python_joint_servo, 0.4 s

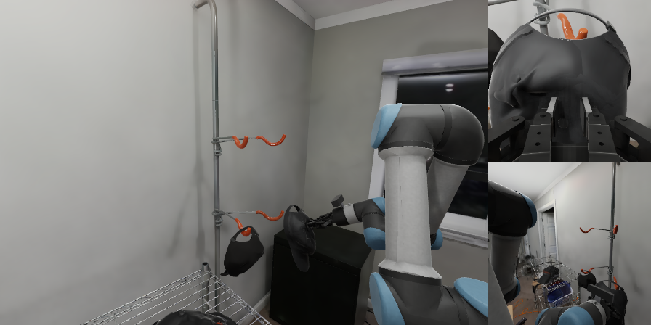R joints -241 -64 132 -185 -32 -58, 533 -263 127, 86 19 -47, 21 -98 0, 21. Camera 59 636 576, 70 -69 -18, -70 -71 1
arm.servo_j([-4.214, -1.121, 2.295, -3.231, -0.561, -1.016])
arm.gripper.move(0.021)

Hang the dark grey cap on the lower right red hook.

arm.servo_j([-4.170, -1.067, 2.236, -3.287, -0.583, -0.944])
arm.gripper.move(0.000)
